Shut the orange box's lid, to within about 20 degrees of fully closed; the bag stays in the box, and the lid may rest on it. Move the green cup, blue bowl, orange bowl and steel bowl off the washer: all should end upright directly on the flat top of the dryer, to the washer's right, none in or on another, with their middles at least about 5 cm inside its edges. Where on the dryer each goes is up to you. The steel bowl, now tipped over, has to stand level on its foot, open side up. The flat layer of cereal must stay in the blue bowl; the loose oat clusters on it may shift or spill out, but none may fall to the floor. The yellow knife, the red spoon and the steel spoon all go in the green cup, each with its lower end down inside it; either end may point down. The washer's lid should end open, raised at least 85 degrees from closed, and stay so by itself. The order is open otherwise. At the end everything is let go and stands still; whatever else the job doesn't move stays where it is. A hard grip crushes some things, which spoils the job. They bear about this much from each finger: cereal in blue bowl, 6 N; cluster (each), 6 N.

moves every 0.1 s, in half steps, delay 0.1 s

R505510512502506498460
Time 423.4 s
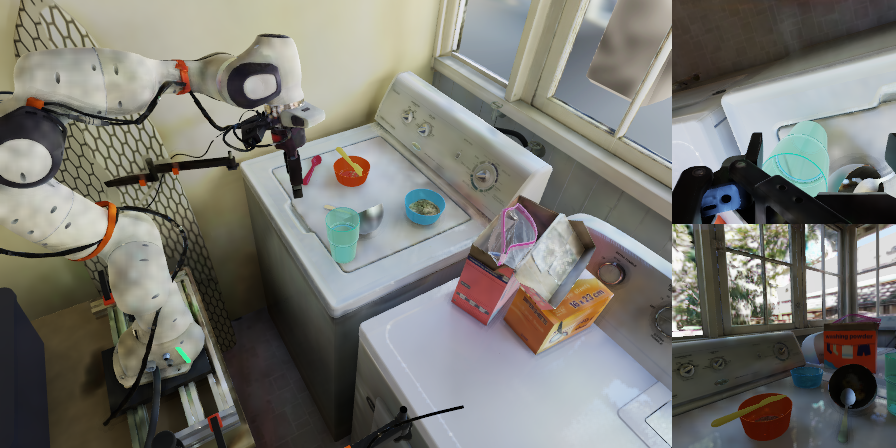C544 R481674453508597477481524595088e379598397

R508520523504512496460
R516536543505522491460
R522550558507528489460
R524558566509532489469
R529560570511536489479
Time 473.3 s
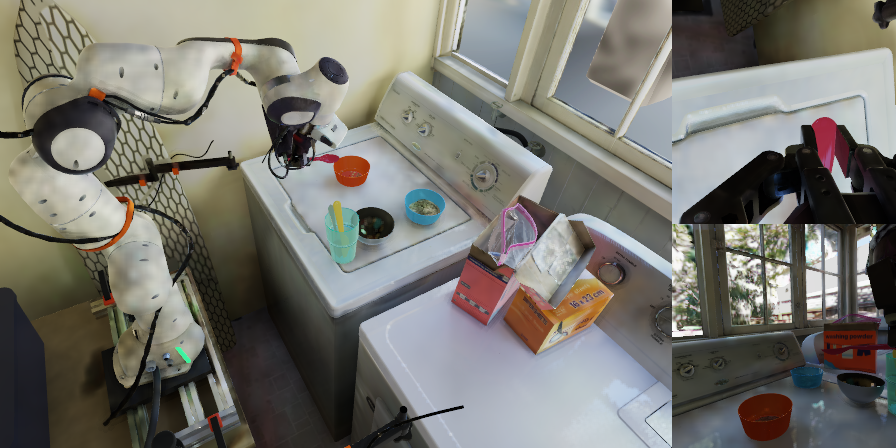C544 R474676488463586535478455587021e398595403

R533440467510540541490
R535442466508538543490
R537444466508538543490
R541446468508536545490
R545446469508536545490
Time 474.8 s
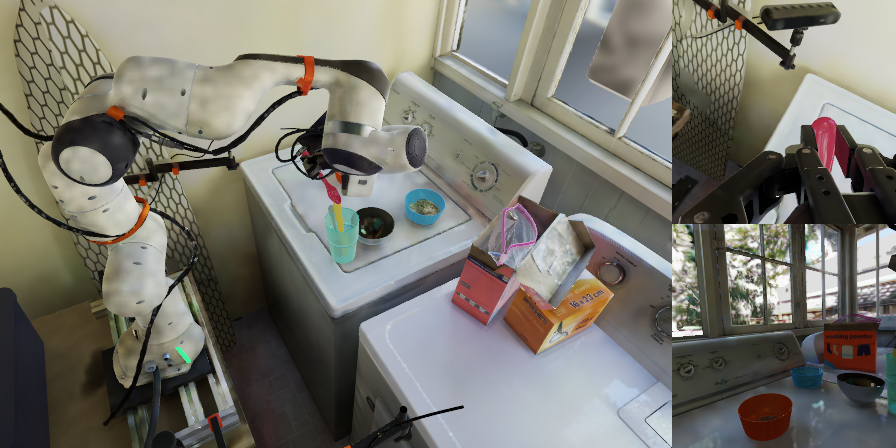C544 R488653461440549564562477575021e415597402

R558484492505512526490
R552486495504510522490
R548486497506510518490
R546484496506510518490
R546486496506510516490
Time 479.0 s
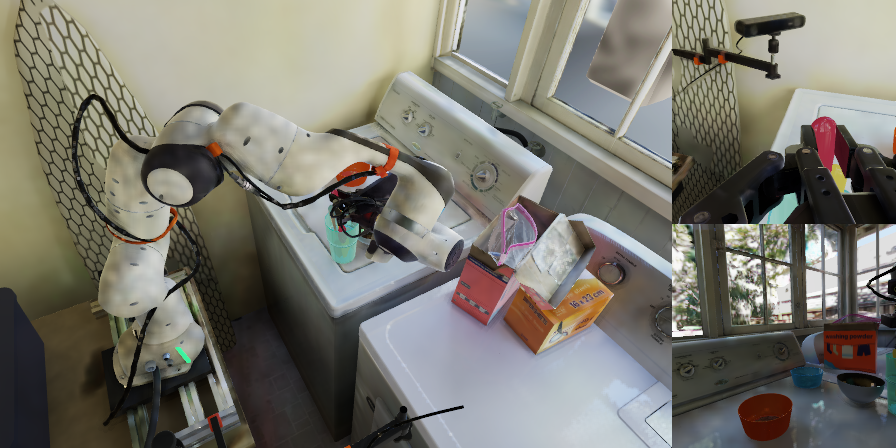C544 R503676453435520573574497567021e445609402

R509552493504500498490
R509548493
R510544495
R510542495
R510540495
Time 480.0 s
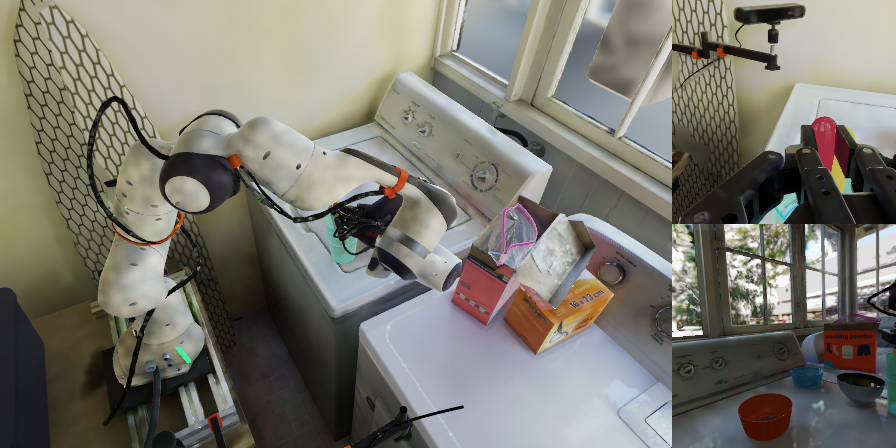C544 R504685452435516574575497567021e451613402

R510518497499498494490
R508518497499498494490
R508518497
R506518497
R504514498
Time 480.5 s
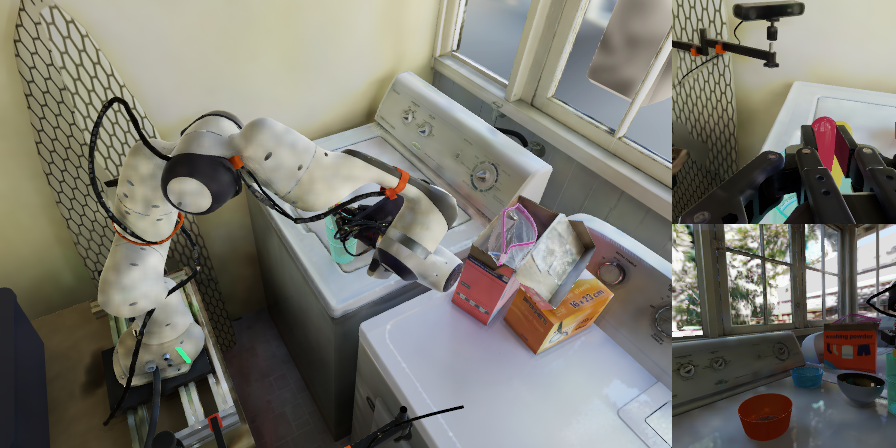C544 R505686452435517574575495566021e451613402

R500510496
R500504496
R498500498
hold
hold
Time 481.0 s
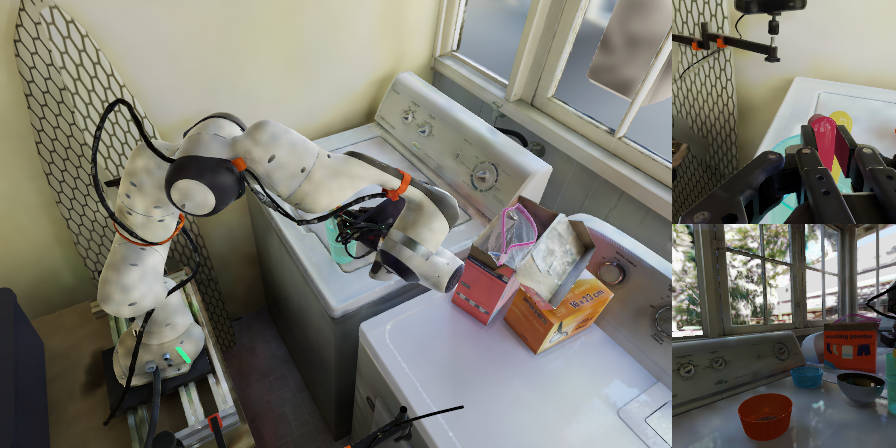C544 R506688451435518573574495567021e452614402

hold
hold
R498498500500502500515
R498498498500502500515
R500498498500502500515
R500498498500502500507
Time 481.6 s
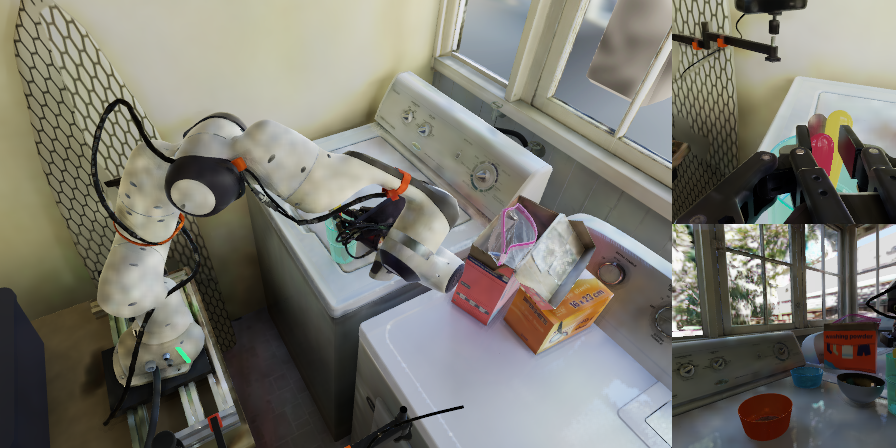C544 R506688451434518573574495567032e452614402

R509490487
R520480478
R534456460
R543432450
R558432472489500493500
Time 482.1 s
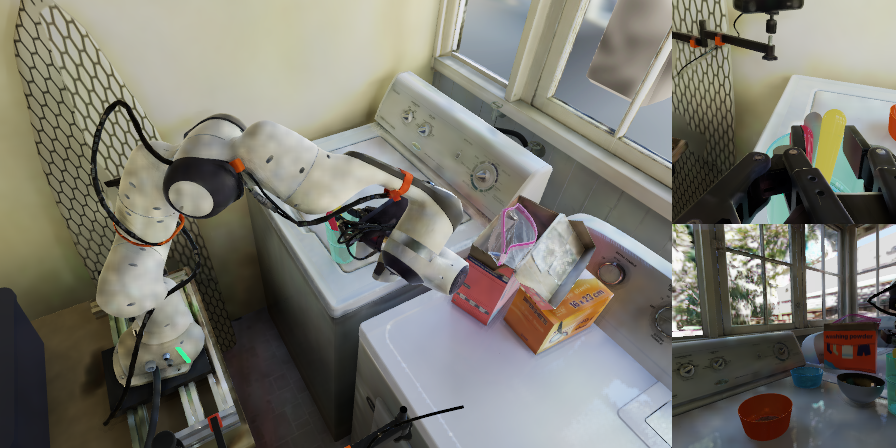C544 R509685448436519574575493566035e452614401

R568442501480504484500
R572462535471504475500
R572480557465506467500
R569492568460506464500
R567496570460508464500
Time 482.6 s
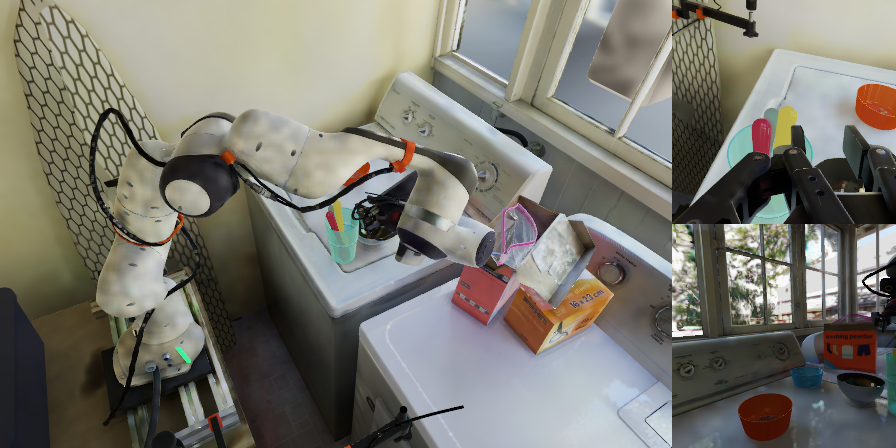C544 R522677449443538573576490564035e451613402

R567504566462510463500
R566510560462510463500
R562526554462510463500
R557538553462510463500
R553550551462510465500
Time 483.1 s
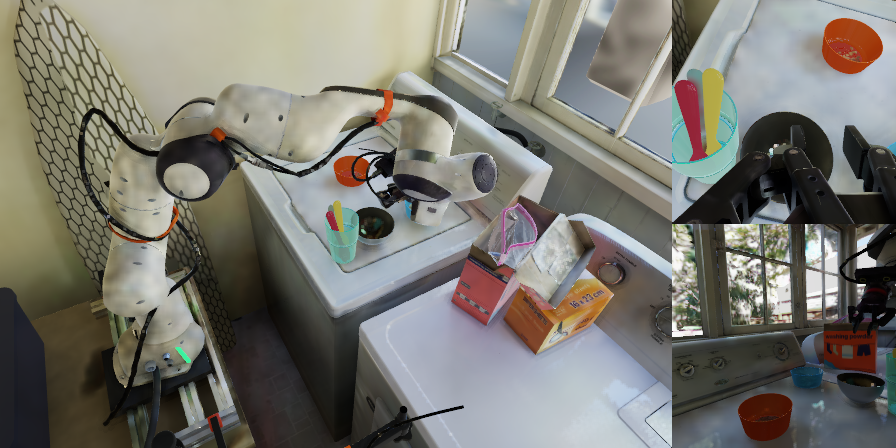C544 R536679461461568562576485564035e446609408

R547560548462510465500
R540566544462510465500
R536570543462510465500
R532570541462510465500
R530570539465512467500
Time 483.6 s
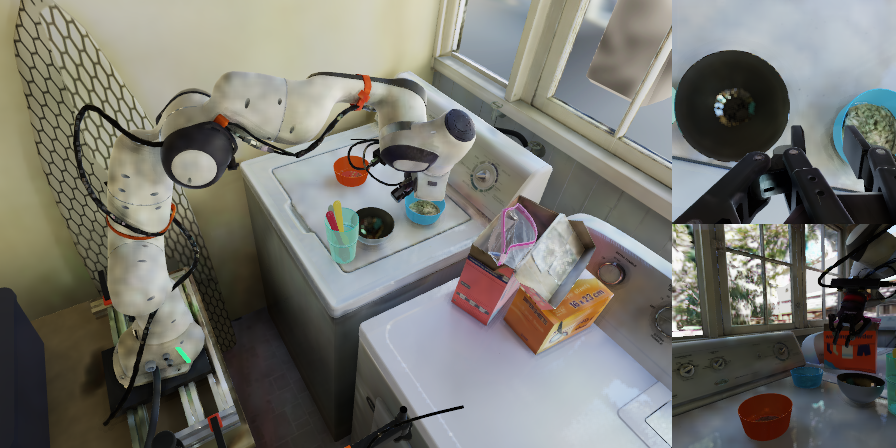C544 R549690470485589544574481564035e443609415

R515550527476510478500
R512546521478508480500
R515544515478508482500
R517546512478508482500
R509540513485508487500
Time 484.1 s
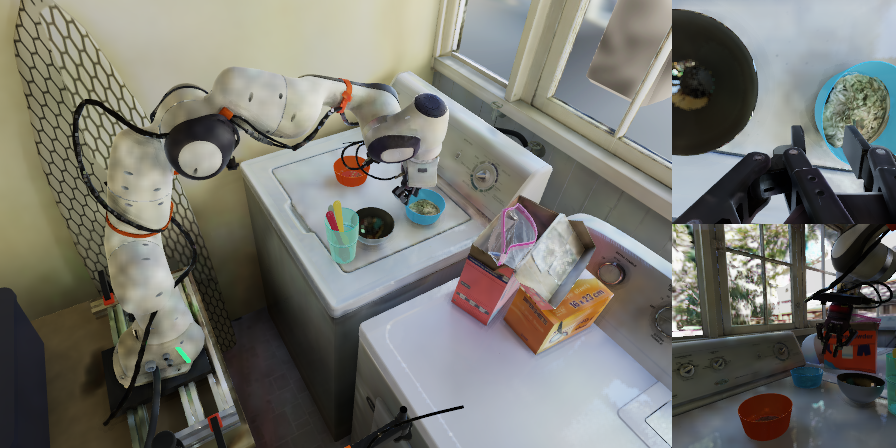C544 R555698476503596528573479565035e442609420

R507542511489506491500
R504540504491506495500
R504540500492506497500
R504538500492506497500
R502536500492506499500
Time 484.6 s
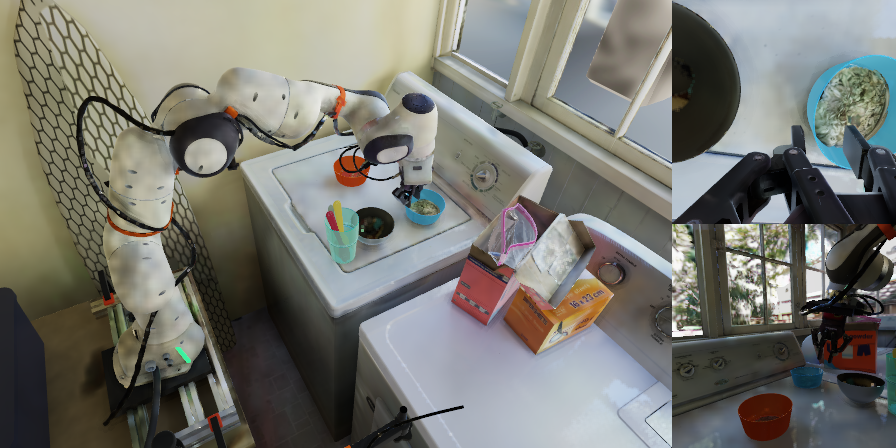C544 R557703479510597522572477566035e442610422

R502534502494506499500
R500532500494506499500
R500528498494506499500
R498526498496504498500
R496522496
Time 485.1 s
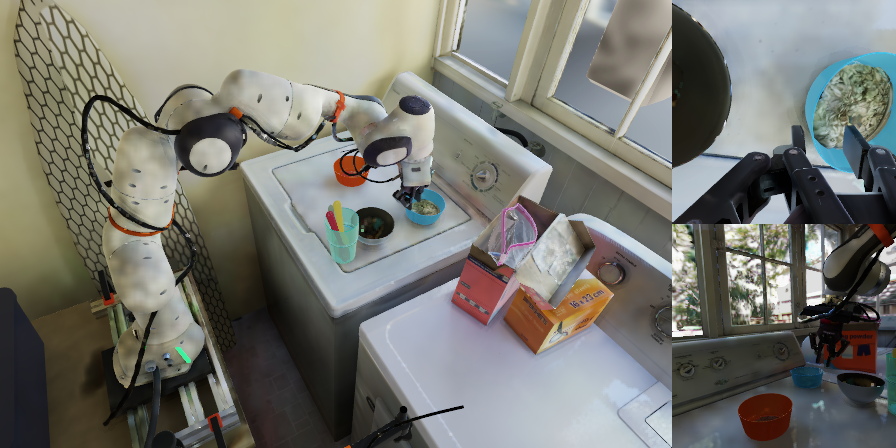C544 R558706480513597520572477566035e443611424

R495520494
R495518494496504502500
R493516495496504502500
R493516495496504502500
R493516495496504502500
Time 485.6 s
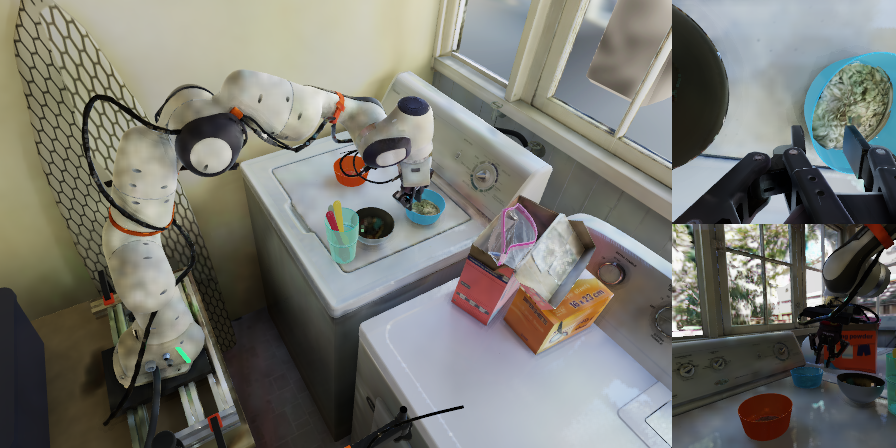C544 R558707480513597519572477566035e443611424

R494514497
R496510496
R498506498
hold
hold
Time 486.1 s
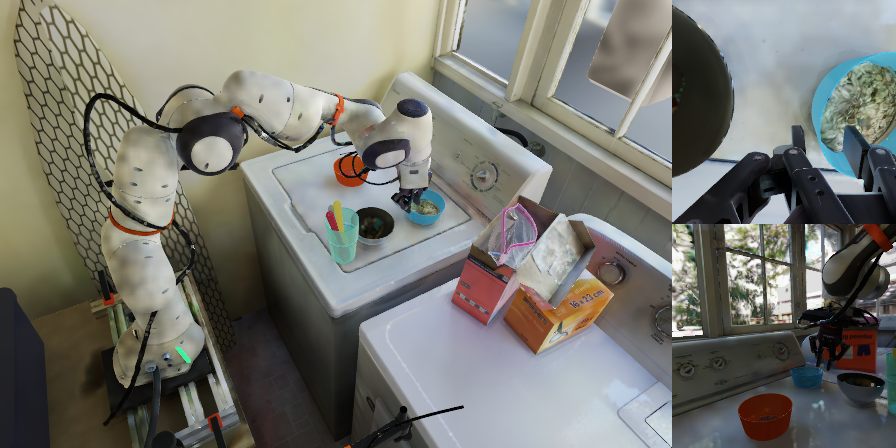C544 R558709480513598518573479565035e443611425

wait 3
R500502502
R500506502
R501516506
R501526510
R503536512
R505542514
R505538512
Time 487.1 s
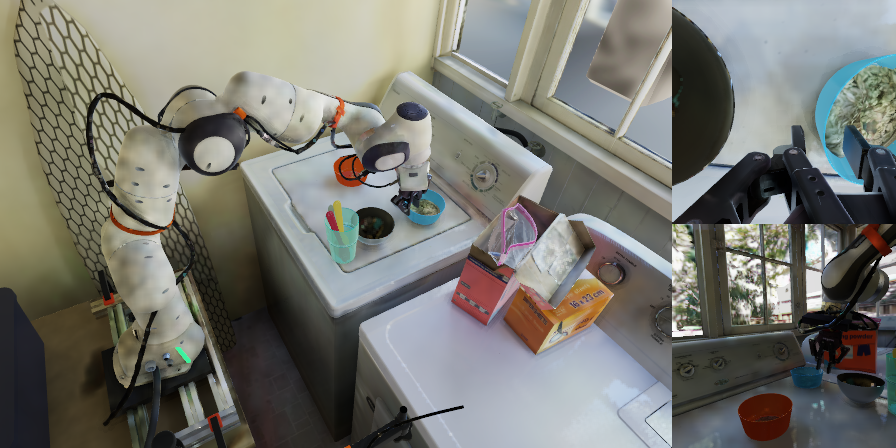C544 R558712480513598517573479565035e444612426

R505532512
R505520510502500500465
R503510510502500500465
R503504510504500500468
R503500510504500500478
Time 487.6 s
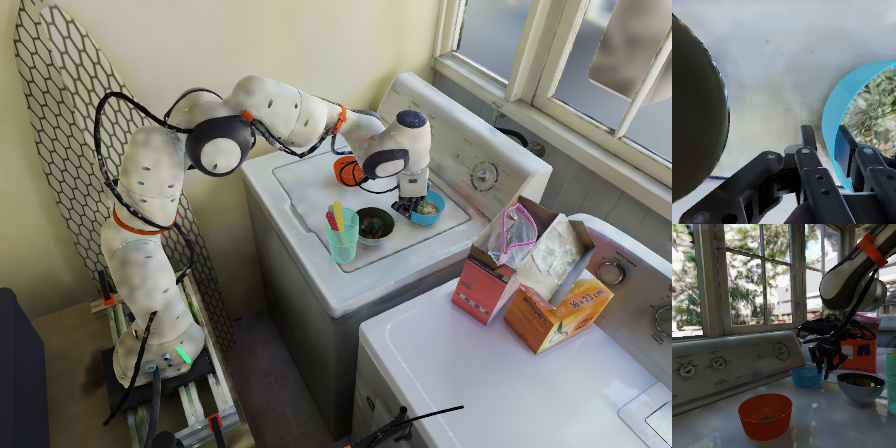C544 R558717481513598516573480565016e445614427

R503500508504500500489
R501502508
R499478508
R499456506
R495444492502502502497
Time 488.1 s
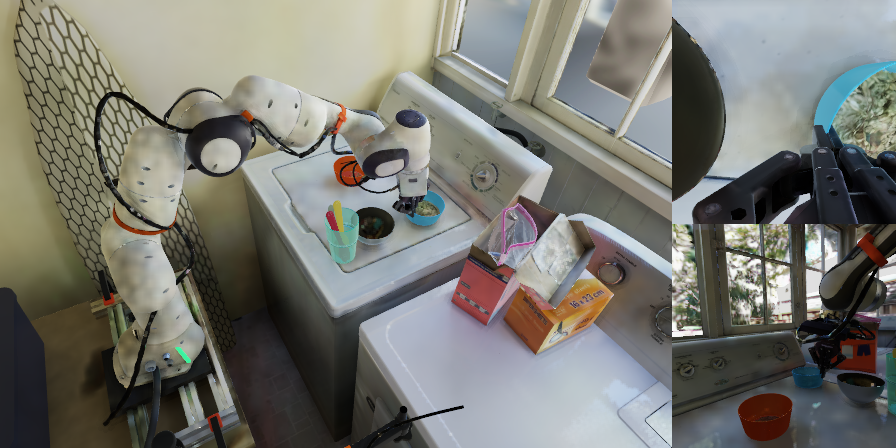C544 R559717481514598516573479565003e445614427

R490436475
R485442465500504504497
R482452462
R481466466
R479476472
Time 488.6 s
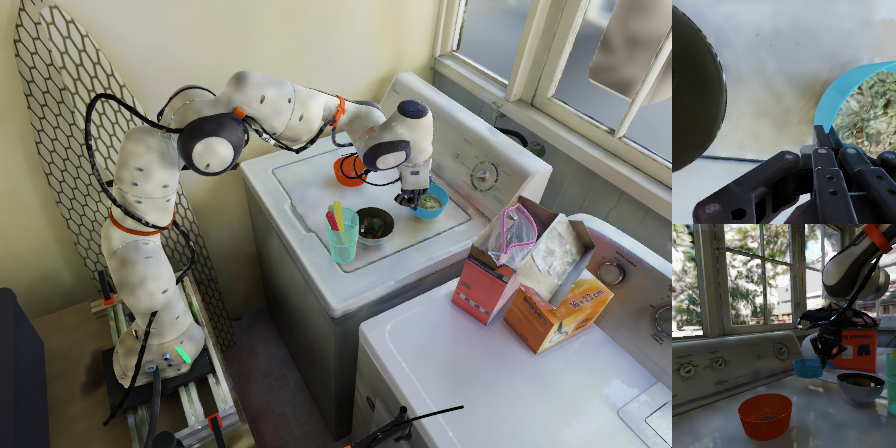C544 R559708479515597518574477564003e443611425

R482484478
R482488482
R484490483
R484490483
R486488483
R486488483
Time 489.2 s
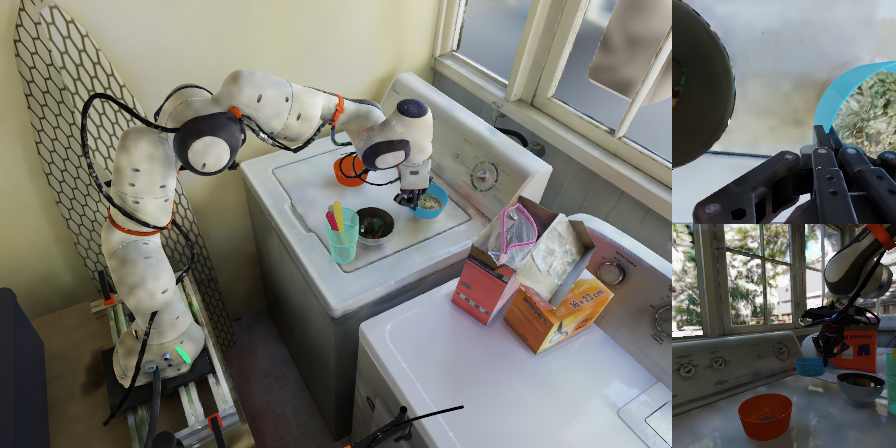C544 R558708478514597518574478563003e442610424

R489488485
R491492489
R493496495
hold
hold
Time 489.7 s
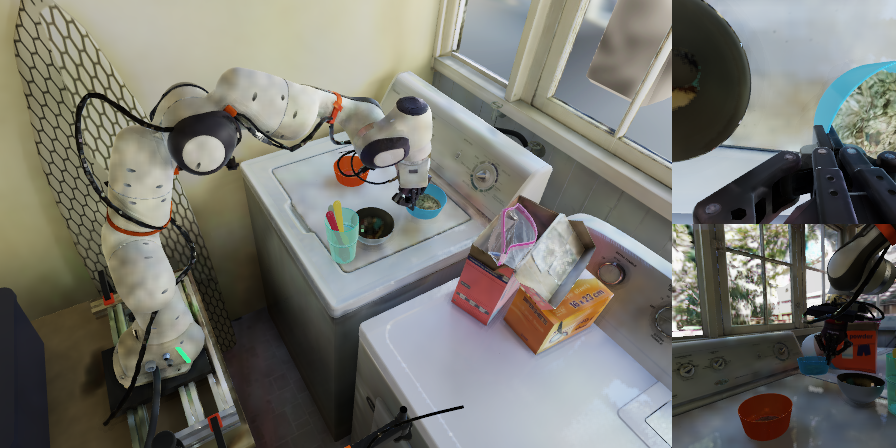C544 R557706476513598517574479564003e441609423

R502504502
R504502502
R504500504
R504500504
R504500504
R504500504
R504500504
R504500504
R497496474500504498497
R489492447500506498497
R482488419500508498497
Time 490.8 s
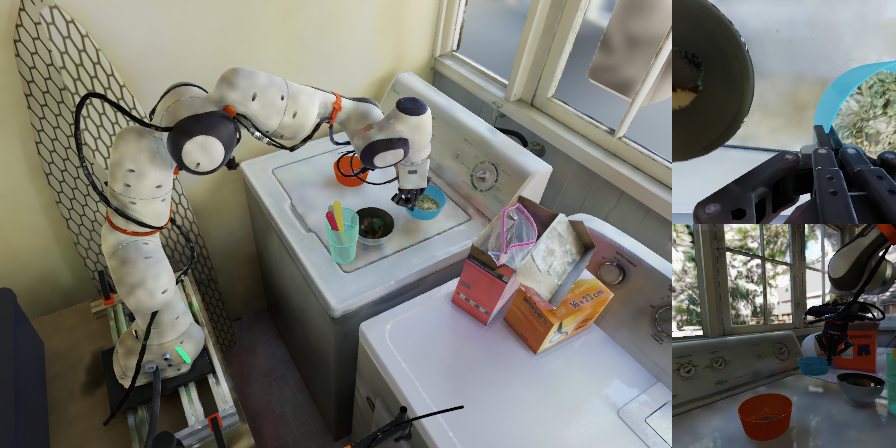C544 R556706475513598517575480563003e440609422

R473482404500508498497
R466480399502508498497
R462478401502508498497
R460480403502506496497
R460482403502504496497
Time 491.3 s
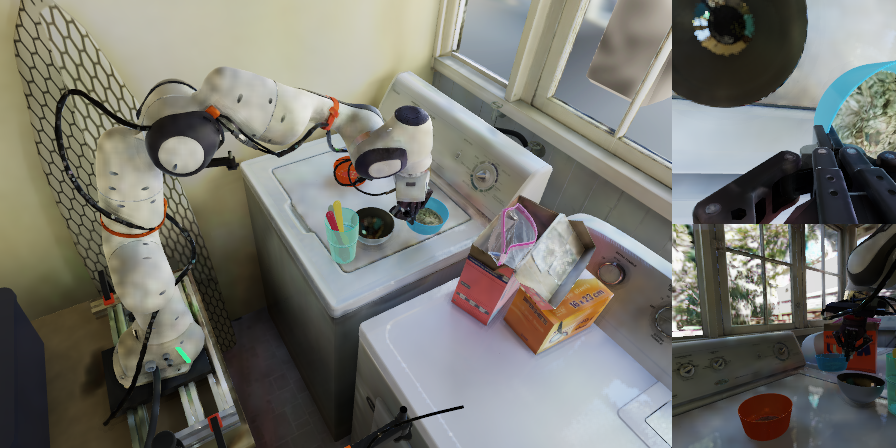C544 R554704458513598514580481558003e435605416

R461484405502504496497
R463484405502504496497
R463484405502504496497
R465484405501504494497
R465484405501504494497
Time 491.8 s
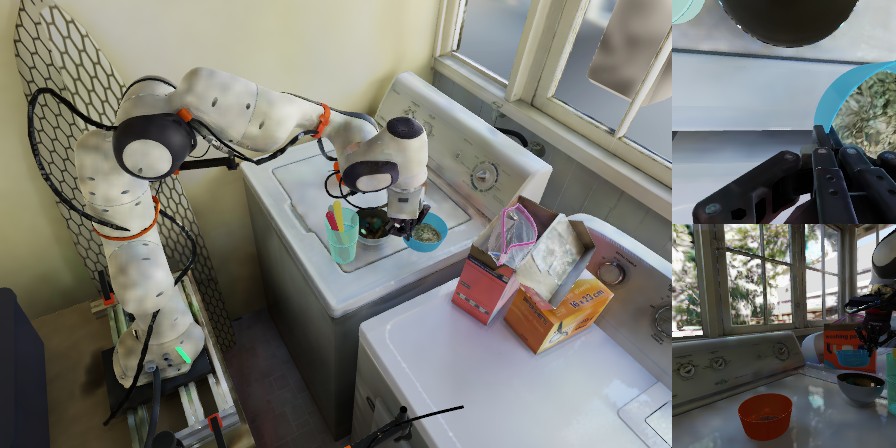C544 R549701440514598513583481553003e428600409

R465484405501504494497
R467486407502504496497
R471488406502504496497
R475490406500504496497
R477492406500504496497
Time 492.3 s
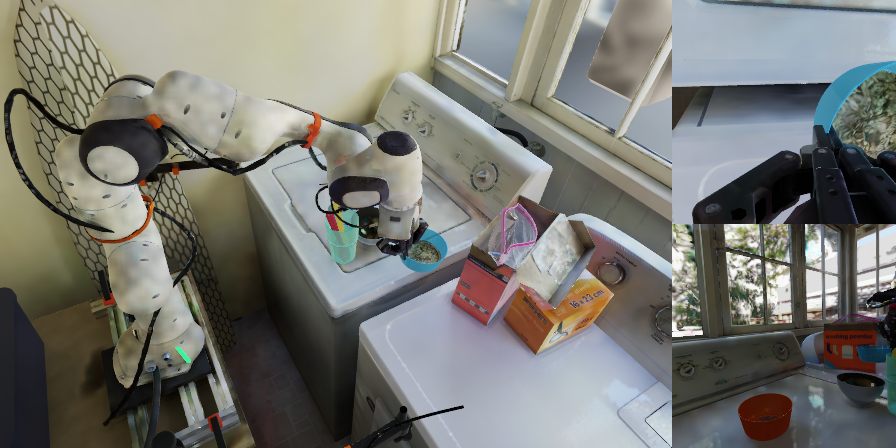C544 R545698422515598512586481548003e421598403

R483494405500504496497
R487496405502504496497
R495498404502504496497
R501502405502504496497
R509506409502504498497
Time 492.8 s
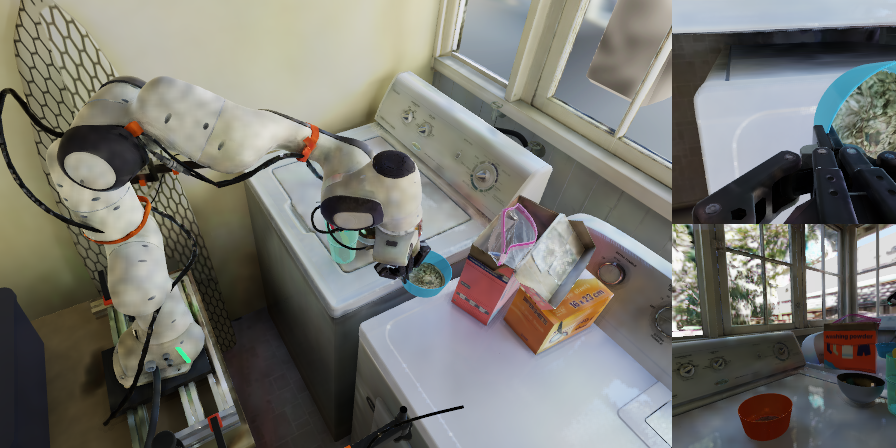C544 R544697404517598510588481543003e418597400

R518508412502504498497
R528512415502504498497
R540516416502504498497
R550520419504506498497
R556522418504506496497
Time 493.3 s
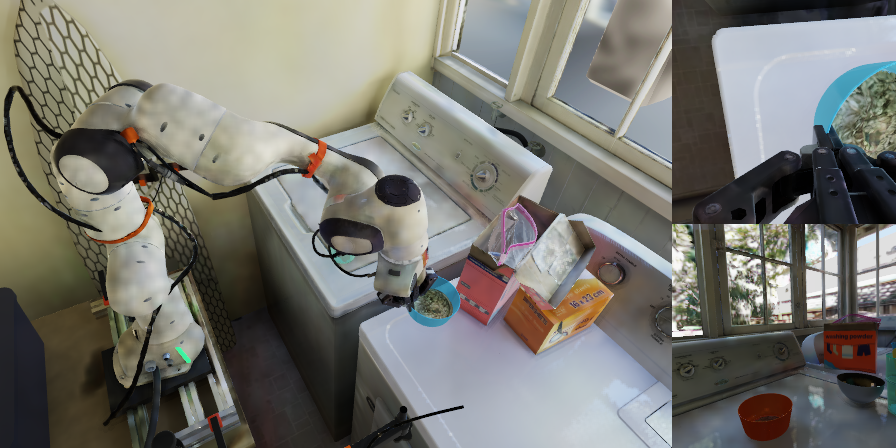C544 R545698386518598508590481539003e421598398

R560524418504506496497
R564526417504506496497
R566526417502506496497
R568526417502506496497
R568526417502506496497
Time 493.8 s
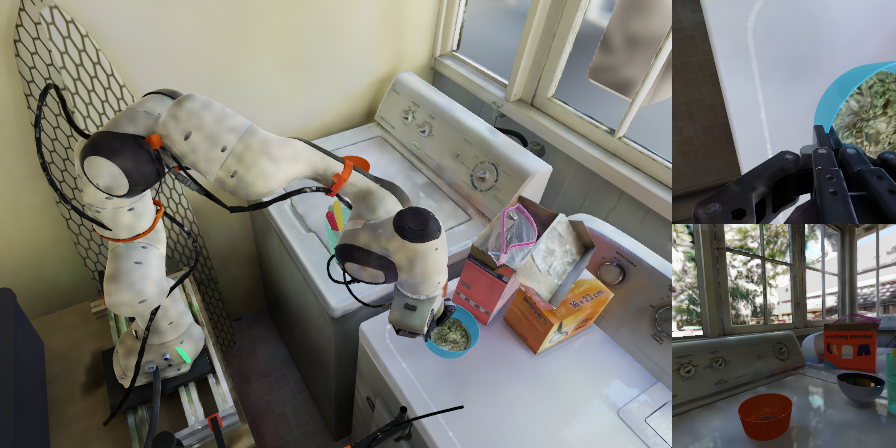C544 R552702370519598507592480533003e431601398

R568524417502504498497
R568524417504504498497
R566524417504504498497
R566524417504506498497
R566524417504506498497
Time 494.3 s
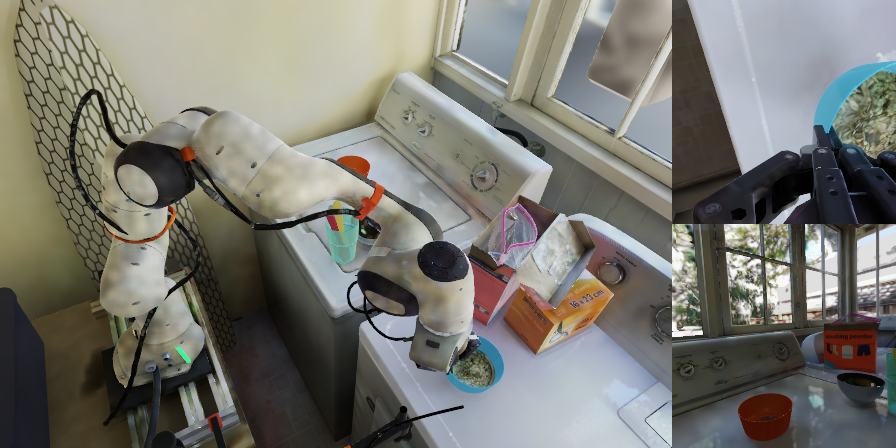C544 R561706354520598505594479527003e443607397

R566524417504504498497
R566524417504504498497
R565524421504504498497
R562524430
R557522444504500496497
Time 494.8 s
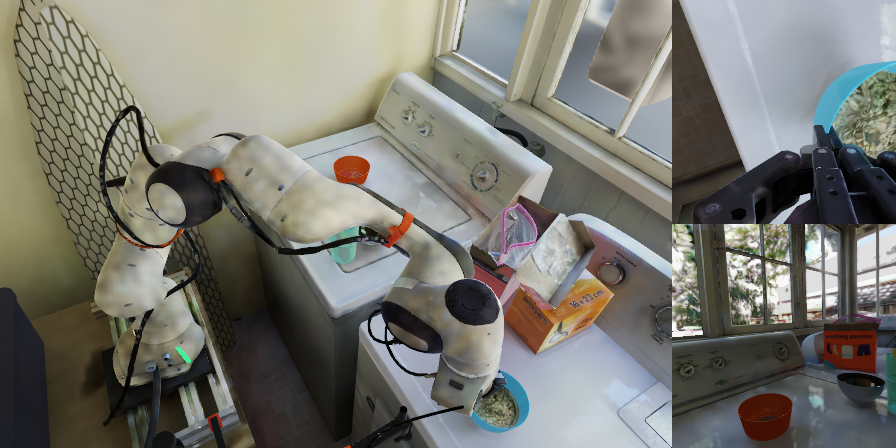C544 R569709338520598503596480522003e454616393

R549528463504500496497
R540530478506498495497
R531532489506498495497
R527528493506496495497
R524524494506496495497
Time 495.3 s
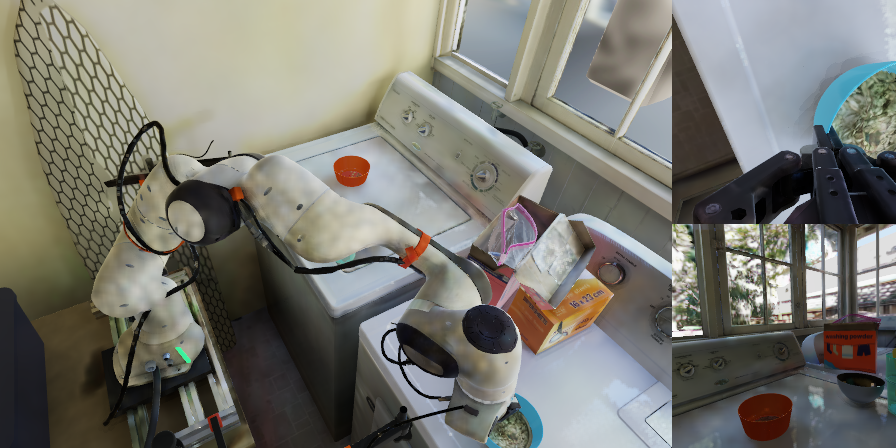C544 R574715331520598502596480519003e460622390

R524520496505496493497
R522520498505496493497
R520520500505496493497
R520518500505496493497
R520514500505496493497
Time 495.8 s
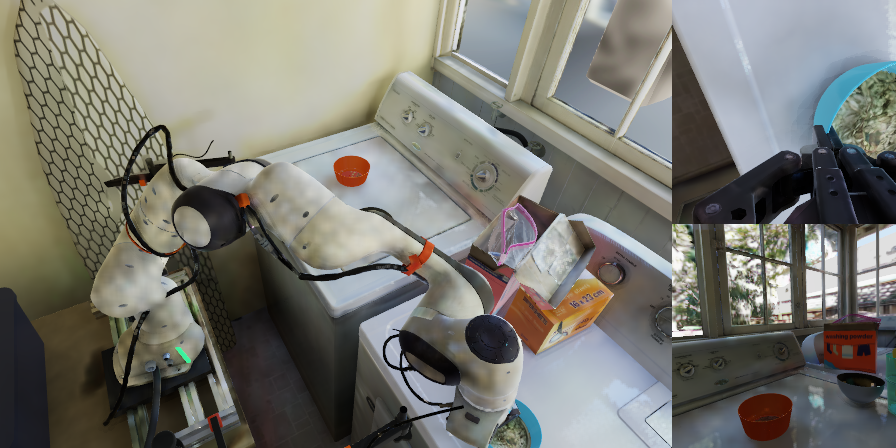C544 R574718331519598503596481519003e462624389

R520508500503496492497
R520508500503496492497
R518508500503496492497
R518508500503496492497
R518508500503496494497
R516506498503498494497
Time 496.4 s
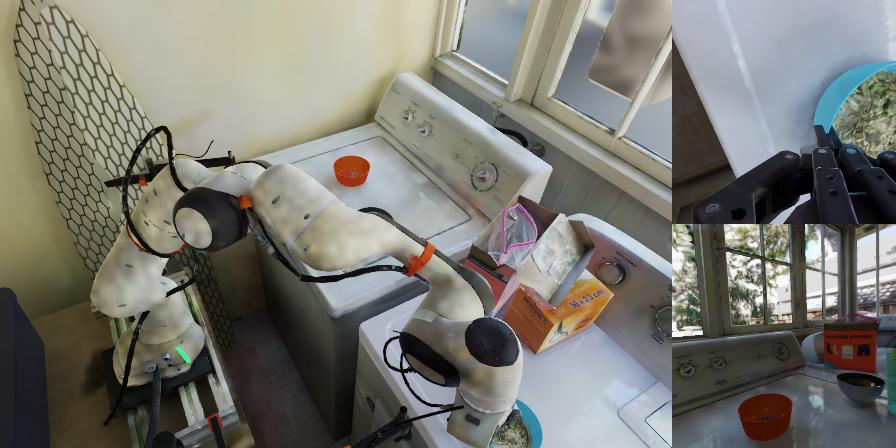C544 R575719331520598504596480520003e462625389

R510504497
R508502497
hold
hold
hold
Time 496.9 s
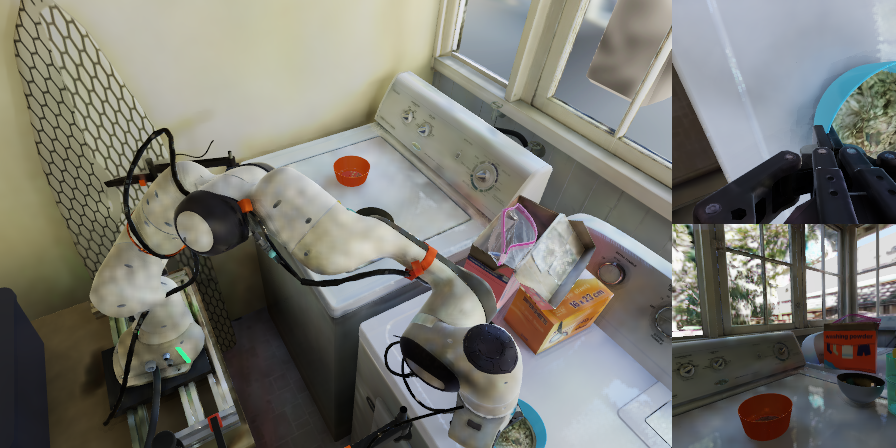C544 R577720331522597505595477520003e463626388

hold
hold
hold
R498500502500500502527
R498500502500500502527
R498498502500500502525
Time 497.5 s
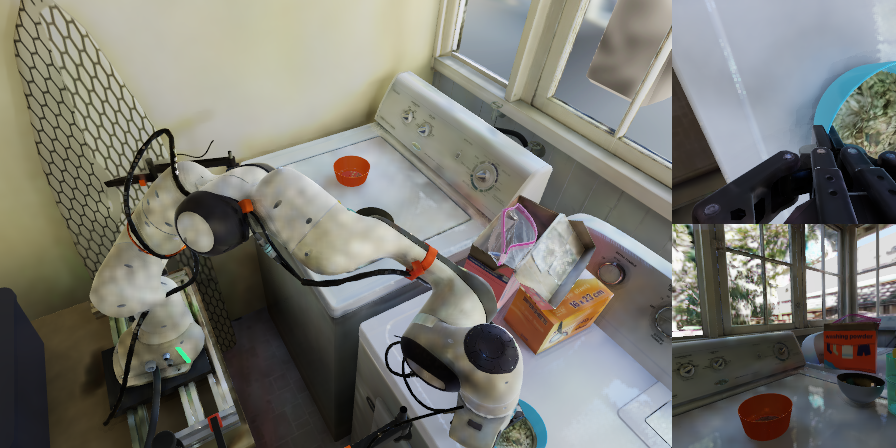C544 R577720331522597505595477520009e463626388

R496496500500500500516
R492472499500500500506
R486450497
R482426506500490498500
R477408514500482496500
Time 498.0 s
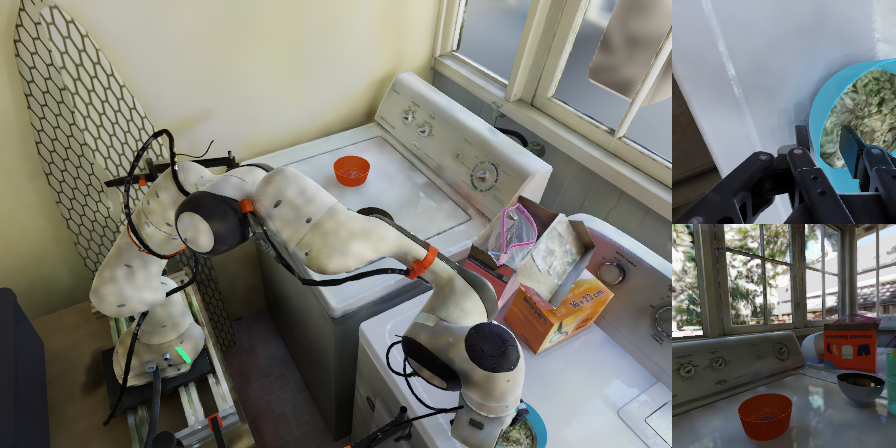C544 R578718330523597505595476521030e462626388

R482420526499468494500
R485442536499458490500
R492468545501450488470
R495484549501448488470
R497488551500448484473
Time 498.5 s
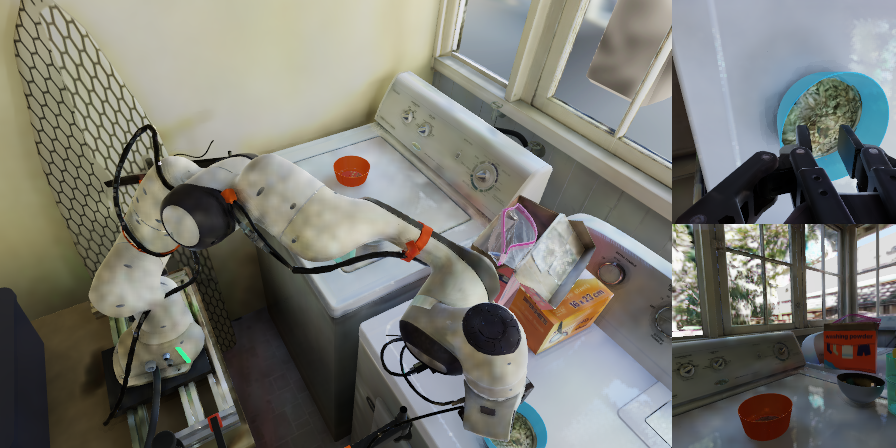C544 R580706335529595509586470541022e459621387

R499486550500448482483
R501484550498450478493
R503482550496450476500
R503482550494452475500
R501482550494452475500
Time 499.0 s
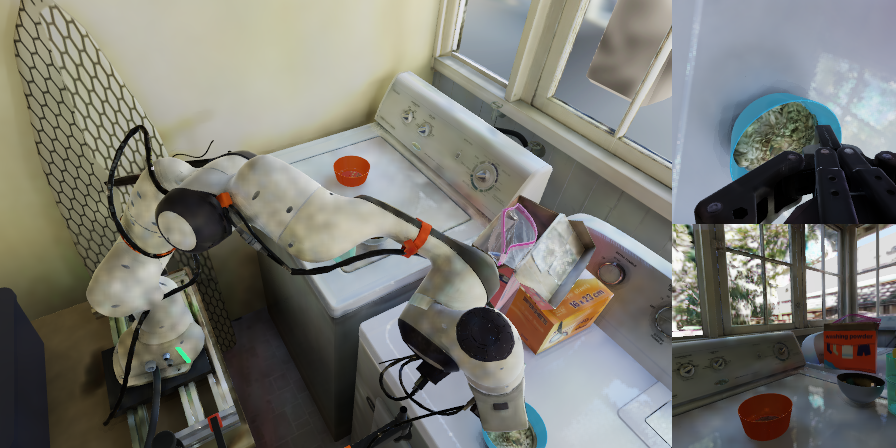C544 R584705343535592519564461566000e457620386

R501482548491452473500
R501482548491452473500
R500482546491454473500
R500482546491454473500
R500484546489454471500
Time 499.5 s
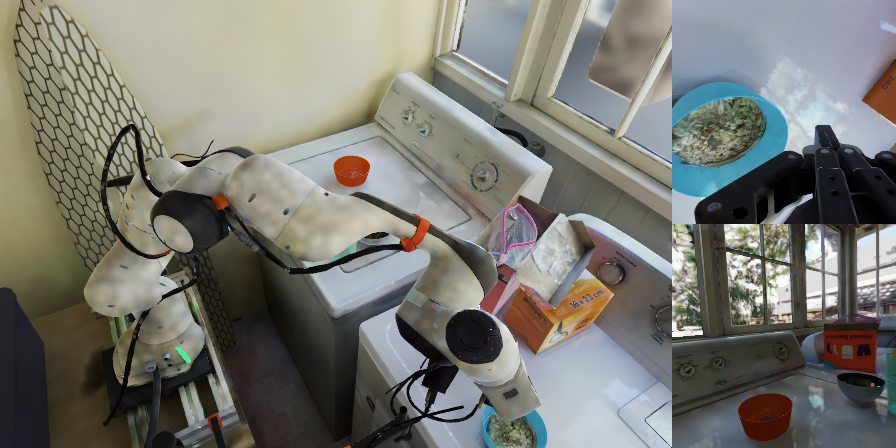C544 R588703351543586528534456583000e455619385

R500484546489454471500
R500486546489454471500
R500486546489454471500
R500486546487456469500
R502486546487456469500
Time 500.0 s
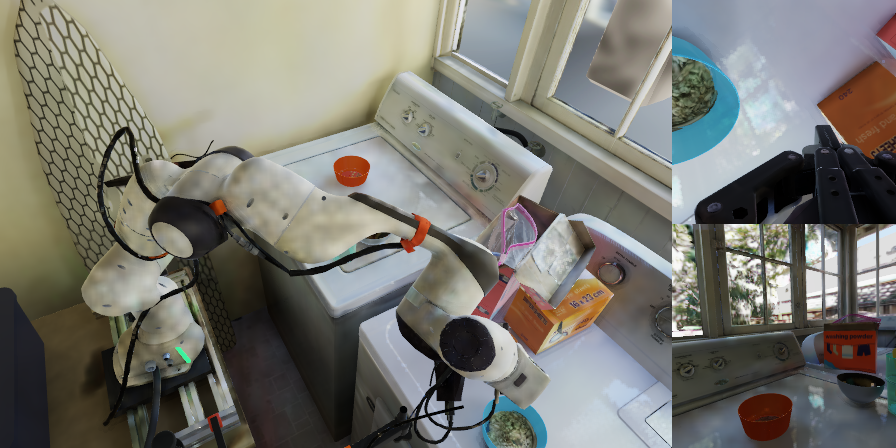C544 R592700360550578538496458591000e455619383

R502488546487456469500
R504490546487458469500
R504492546487458469500
R507494548485458467500
R507496548485458467500
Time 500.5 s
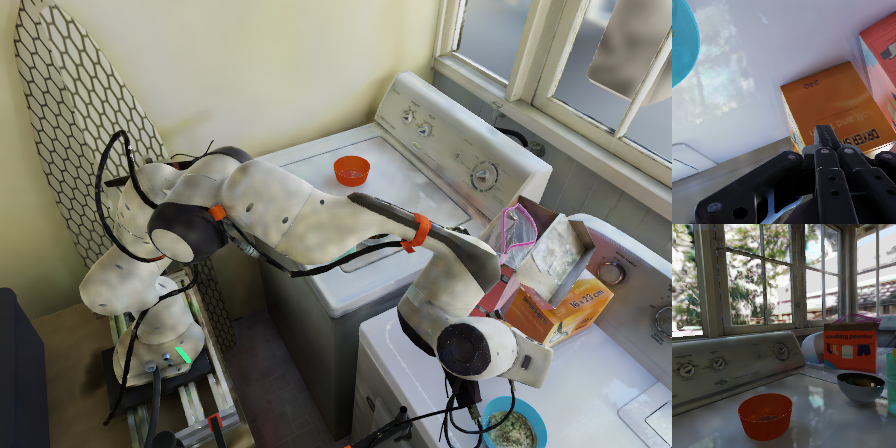C544 R595697367554571546467468589000e454619382

R509496547485458465500
R503500534490470475500
R503500530490474477500
R503500528490476477500
R505498528492476477500
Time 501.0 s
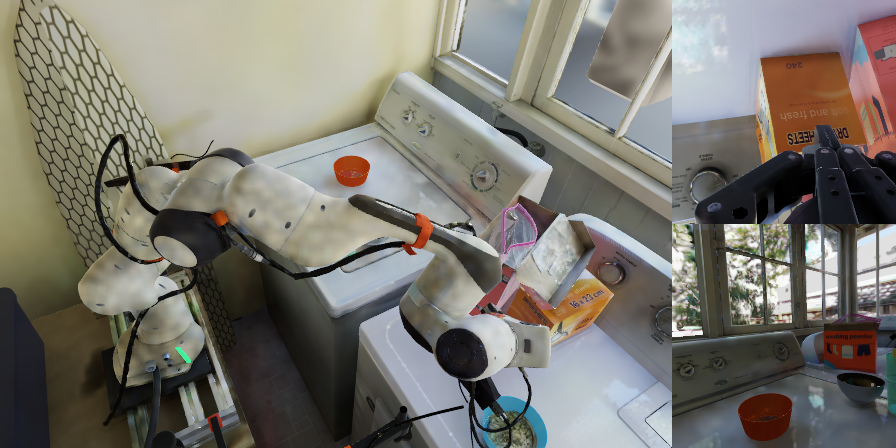C544 R598695374556564552444483581000e455619381

R502500522494482484500
R500502520495484486500
R502502520495484486500
R502500522495484486500
R502500522495484486500
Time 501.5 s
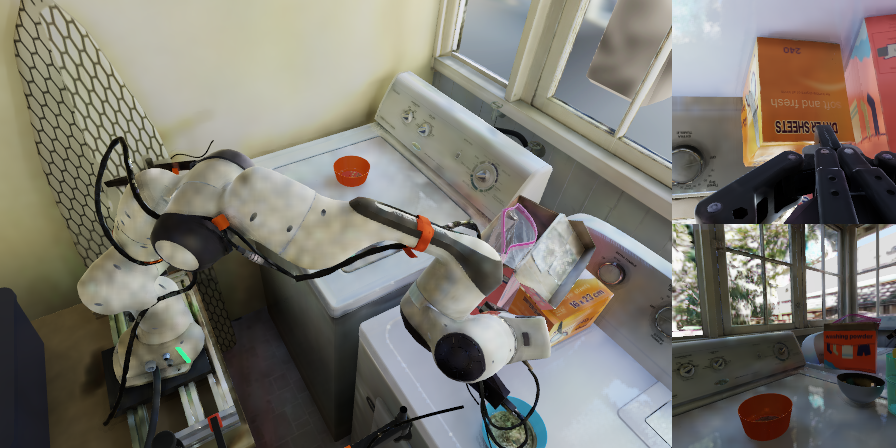C544 R599695377558560556435492576000e455620380

R502500522495484486500
R502500518495486490500
R500502516497488492500
R497502512498492496500
R497504510500494498500
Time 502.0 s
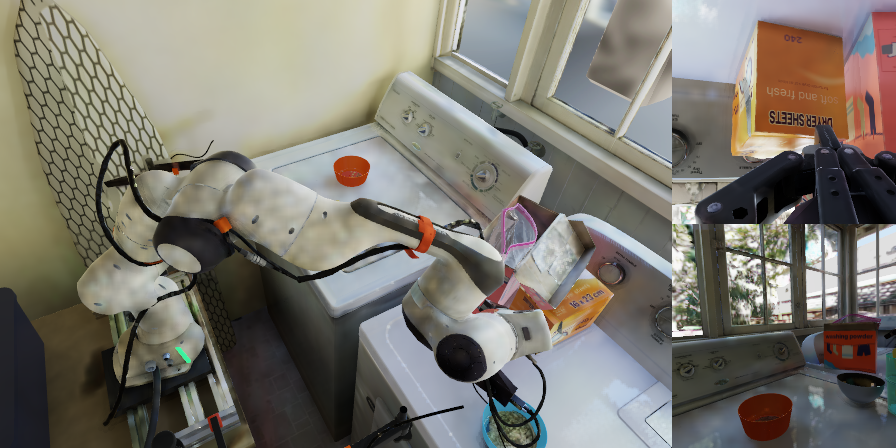C544 R600694379558558557430499571000e456621380

R495504509
R495504509
R495504509
R497504506
R496502504
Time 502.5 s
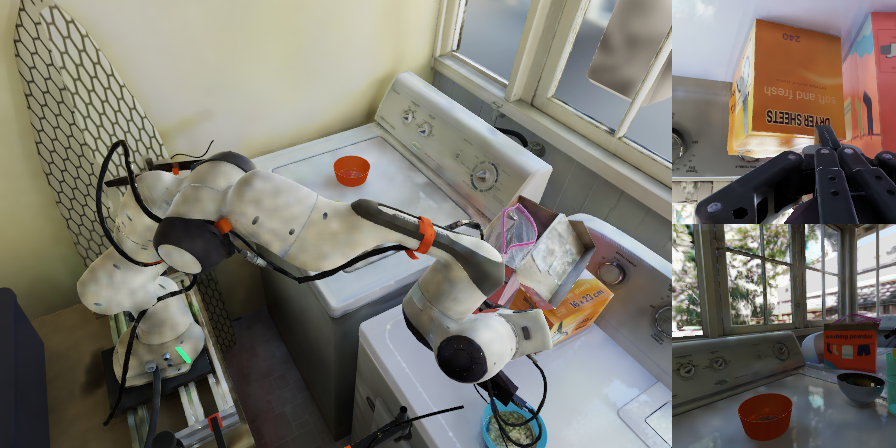C544 R600694380557557559429500570000e456621380

hold
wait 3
R507500509
R514500517
R527498530
R540500536498498500500
